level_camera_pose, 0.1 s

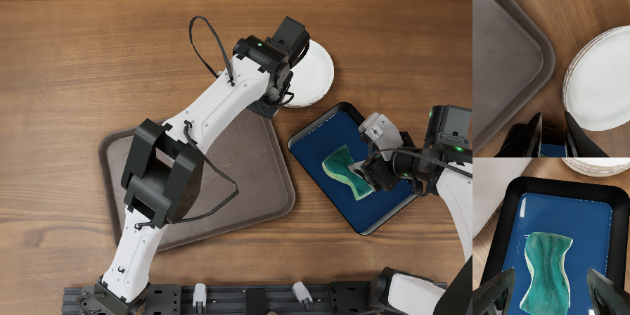R 252 791 249, -45 82 36, 69 7 72, 67. L 61 794 384, 10 97 20, 45 -23 86, 22. Camera 890, -1 95 30, 100 1 0
R563698312455582536569507572067 L515699346510597520545477586022

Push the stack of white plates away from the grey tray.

R563694319459584534578512562060 L505689344512596524545473585023
